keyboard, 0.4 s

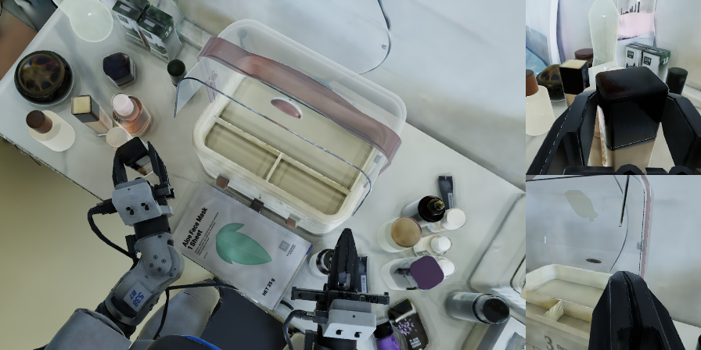R 102 624 53, 10 -17 98, 99 0 -11, 0. L -188 725 185, -27 3 96, 96 -1 27, 42. Camera 863, 0 98 21, 100 0 0

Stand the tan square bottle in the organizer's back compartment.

R> d68 f52 s62 k8 e18 j2 z41 L> d23 r25 w6 i4 e11 x14
